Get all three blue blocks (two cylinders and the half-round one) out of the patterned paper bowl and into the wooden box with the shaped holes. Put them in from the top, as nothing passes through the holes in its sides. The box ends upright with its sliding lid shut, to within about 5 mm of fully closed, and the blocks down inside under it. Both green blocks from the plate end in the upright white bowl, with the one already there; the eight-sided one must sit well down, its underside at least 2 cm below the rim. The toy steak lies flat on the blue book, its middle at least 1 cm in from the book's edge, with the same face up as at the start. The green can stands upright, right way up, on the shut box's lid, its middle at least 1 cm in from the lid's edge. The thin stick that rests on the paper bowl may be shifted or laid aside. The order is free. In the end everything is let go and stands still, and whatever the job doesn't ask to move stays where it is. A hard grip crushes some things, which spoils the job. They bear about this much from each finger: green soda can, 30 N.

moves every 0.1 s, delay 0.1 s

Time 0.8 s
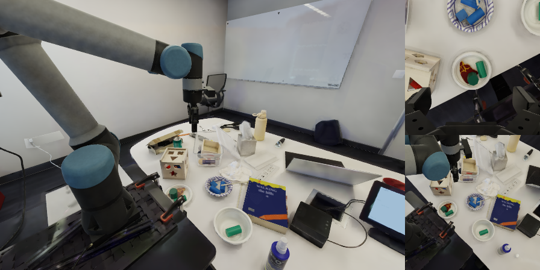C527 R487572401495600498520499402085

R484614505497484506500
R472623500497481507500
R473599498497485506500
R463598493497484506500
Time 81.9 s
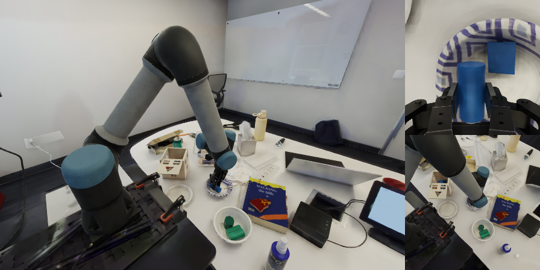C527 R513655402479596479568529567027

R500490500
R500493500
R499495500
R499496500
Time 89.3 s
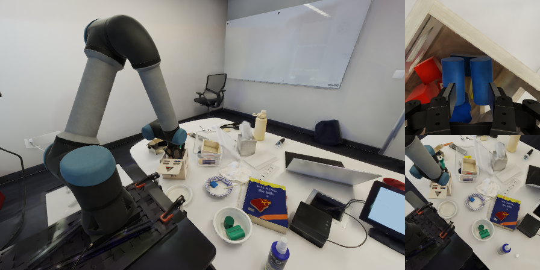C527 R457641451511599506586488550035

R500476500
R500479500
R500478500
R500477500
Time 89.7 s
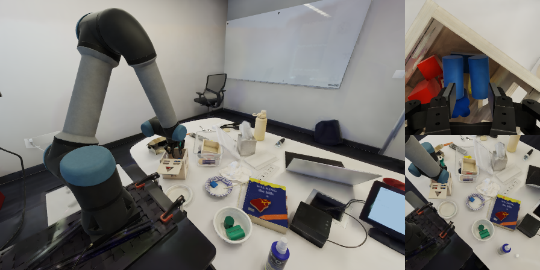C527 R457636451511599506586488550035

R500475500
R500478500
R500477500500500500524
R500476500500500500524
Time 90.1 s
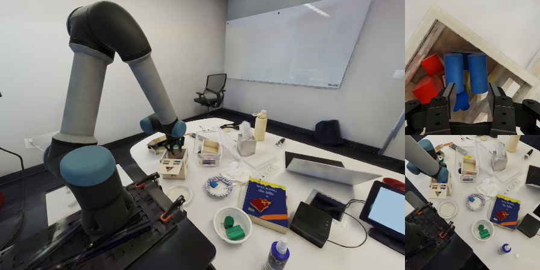C527 R457631451510599506586488550035

R500475500500500500524
R500477500500500500524
R501476501501500500516
R501476501
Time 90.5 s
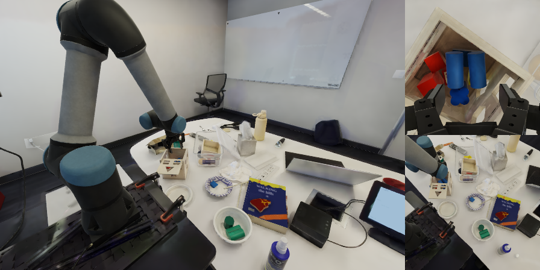C527 R457626451510599505586489550058

R501474501
R501477501
R501476501
R501476501
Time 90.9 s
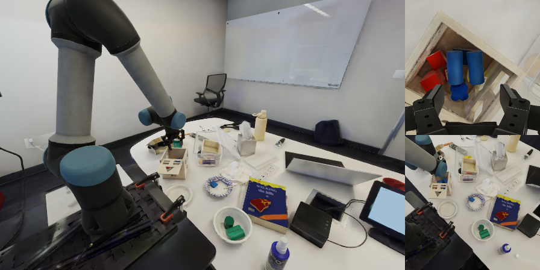C527 R457621451510599506586489550059

R501474500
R501477500
R501482500
R501488500
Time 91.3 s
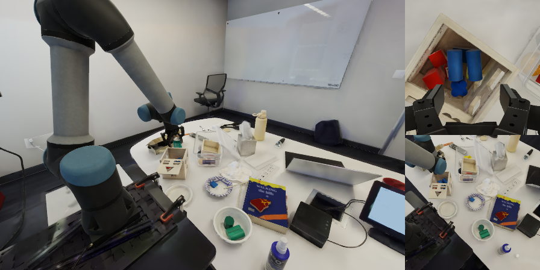C527 R457616451510599506586489550059

R501492501
R501494501
R501496501
R500497501
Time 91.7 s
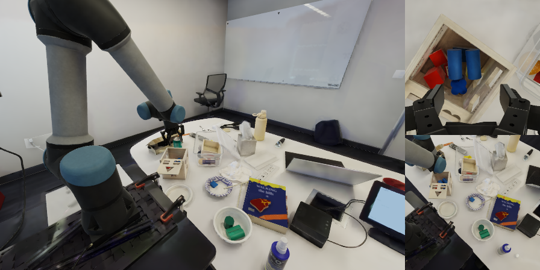C527 R457614451510599506586488550059

R500499500
hold
hold
hold
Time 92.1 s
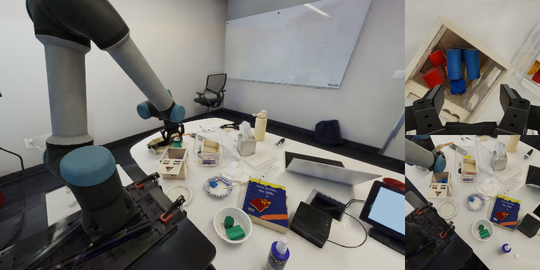C527 R457613451510599507586488550059

hold
R504504499
R517510495498498500500
R536519489497496501500
R558530480496493501500
R578540470495491502500
R593549458495488503500
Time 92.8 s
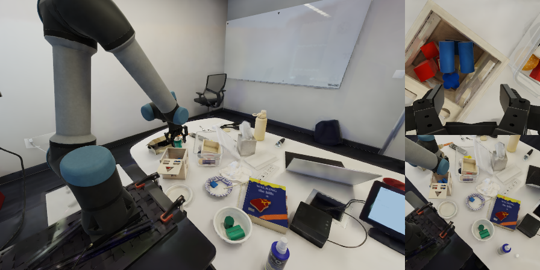C527 R462616449510599505585489551059

R602556446495487505500
R581545455496489504500
R580547447496489505500
R577549440497488505500
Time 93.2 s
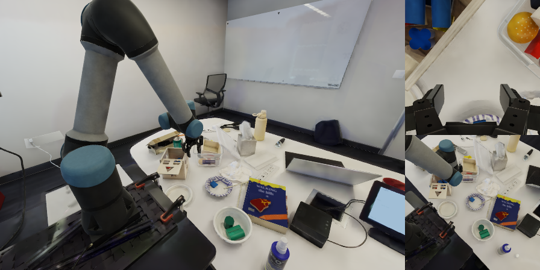C527 R486628438507600502579494561059

R576551433498488505500
R571550431498488505500
R559545436499490504500
R544535450499492504500
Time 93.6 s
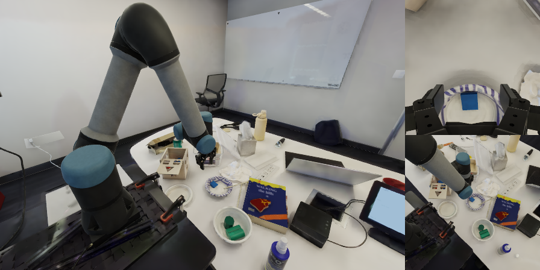C527 R502638425503600500574497567059

R528524466500495503500
R516515480500497502500
R508508489
R503505495
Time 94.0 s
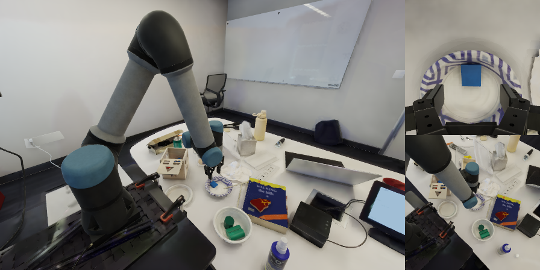C527 R512646413500600500570500572059

R501503498
R500503499
R500502500
hold
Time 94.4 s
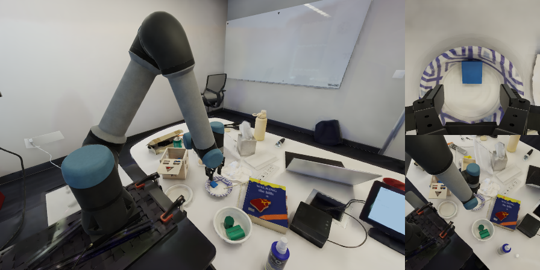C527 R513647412500600500569500572059

hold
hold
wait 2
R499506500500500500480
R500512500500500500480
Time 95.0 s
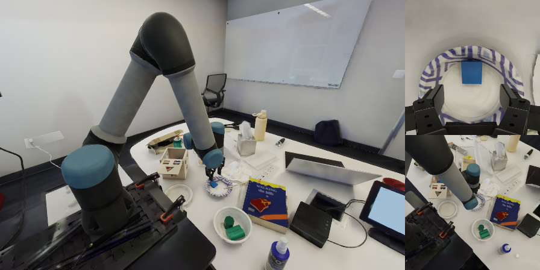C527 R513647412500600500569500572059

R500516500500501500480
R500520500
R500522500500501500488
R500522500
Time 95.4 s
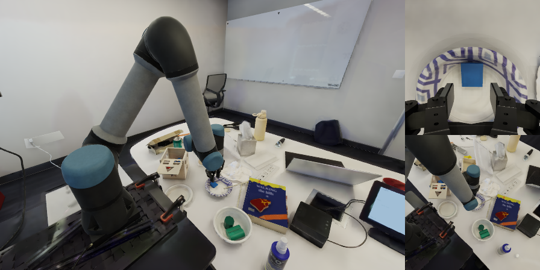C527 R513650412500600500570500572039

R500523500
R500522500
R501522500
R501517500
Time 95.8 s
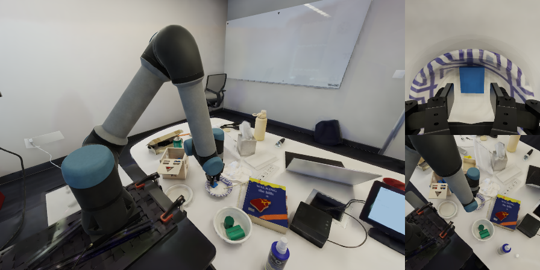C527 R513656412500600500570500571039

R501514500
R500511500
R500508500
R500506500
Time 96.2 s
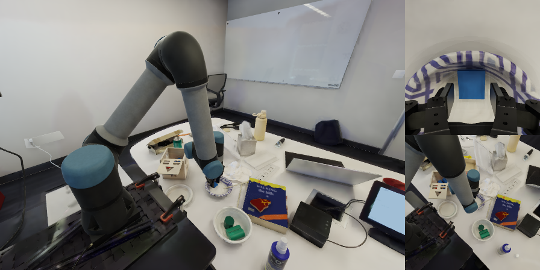C527 R513660412500600500570500571039

R500503500500500499461
R500501500500500499461
R500501500500500499461
hold
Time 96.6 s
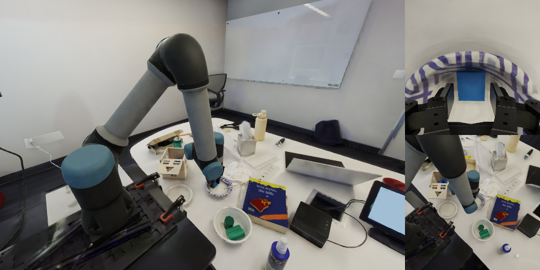C527 R513661412500600500570500571035

R500495500500500500469
R499489500500500500473
R499483500500500501473
R499478500500500500473
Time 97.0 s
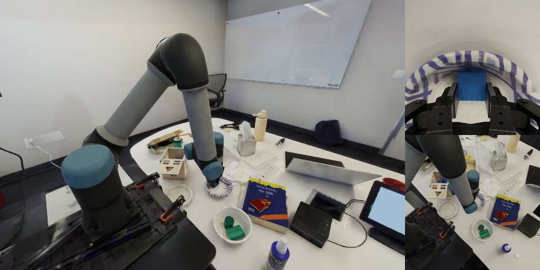C527 R513660412500600500570500571027

R500475500
R500474500
R500479500
R500485500
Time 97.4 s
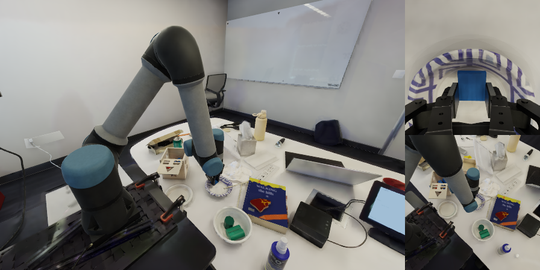C527 R513655412500600500570500571027

R500490500
R500494500
R500496500
R500496500
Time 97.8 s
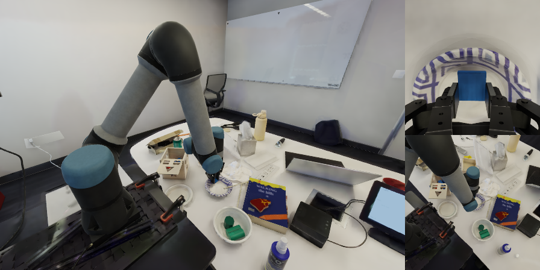C527 R513653412500600500570500571027

R500497500
R500498500
hold
hold
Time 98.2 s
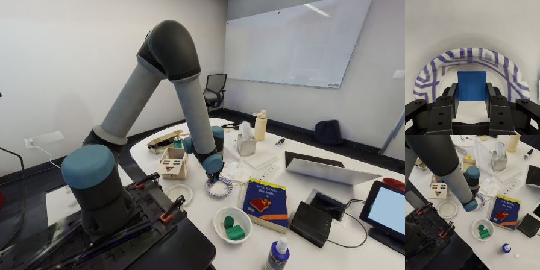C527 R513652412500600500570500571027

hold
R498497505
R489488516500501499490
R475475533500502498490
R458459552501504497490
R438445567501506496490
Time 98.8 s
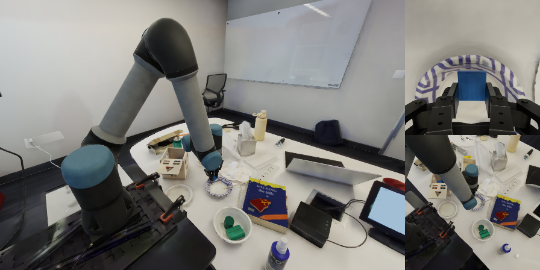C527 R511649415501600500571499571027

R419434576503507495490
R431446560502506496490
R419442559503506496490
R410439555504507496490
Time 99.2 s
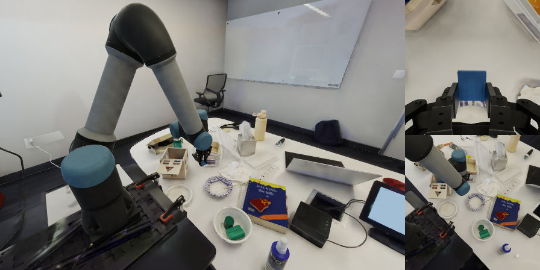C527 R495636432505600502574496567027

R400436552505507496490
R419450539504506497490
R421453532504505497490
R430460523504504498490
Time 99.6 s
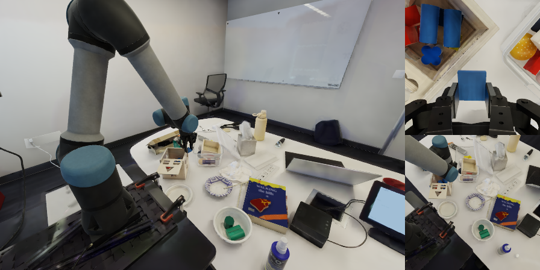C527 R474622445508600505577491563027

R442468517503504499490
R459477511502503499490
R475486506
R487493503
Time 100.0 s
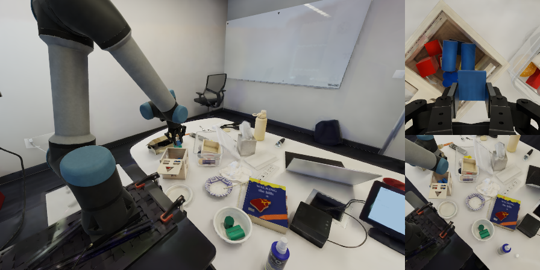C527 R460613450510599507579488560027

R494497501
R497499500
hold
hold
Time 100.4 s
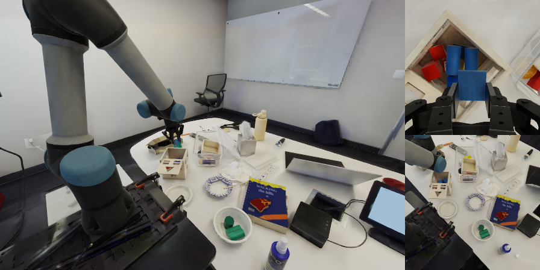C527 R458612450510599507580488559027

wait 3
R501507500
R501513499
R501519499
R501523498
R501525498
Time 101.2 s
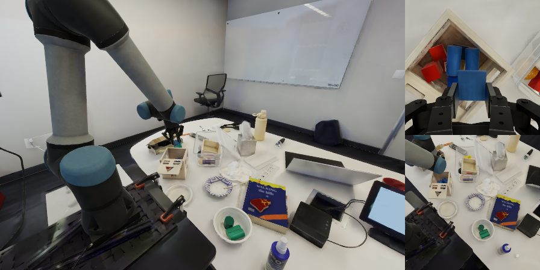C527 R458614450510599507580488559027

R501526499
R501526499
R501526499
R501527499
